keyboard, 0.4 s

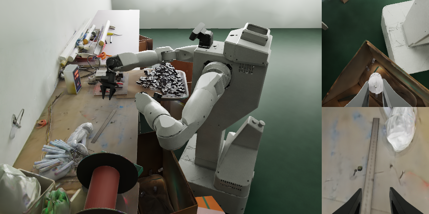R -319 893 1405, -13 69 -71, -99 -3 16, 36. L -33 1000 1388, 31 82 49, 83 2 -56, 17. Camera 1021, 0 56 83, 100 0 0

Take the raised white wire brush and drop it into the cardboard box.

R> a8 f17 s52 i10 e2 l3 L> d1 f1 x6
